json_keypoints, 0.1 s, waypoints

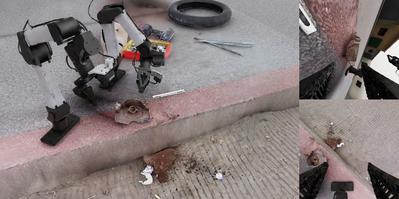R 279 -282 312, 48 -1 -88, -2 -100 1, 94. L 229 135 72, 25 -85 -46, 31 -38 87, 62. Camera 754 -940 881, -33 73 -59, 91 41 0
{"right": {"points": [222.0, -279.8, 417.9, 280.3, -224.5, 312.1, 277.9, -338.5, 312.7]}, "left": {"points": [198.9, 237.1, 126.7, 241.3, 119.3, 107.1, 216.2, 150.4, 36.0]}}

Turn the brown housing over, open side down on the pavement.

{"right": {"points": [222.0, -279.8, 418.0, 280.3, -224.5, 312.2, 277.9, -338.5, 312.8]}, "left": {"points": [196.9, 228.0, 117.4, 234.3, 106.9, 123.3, 217.4, 126.0, 44.8]}}
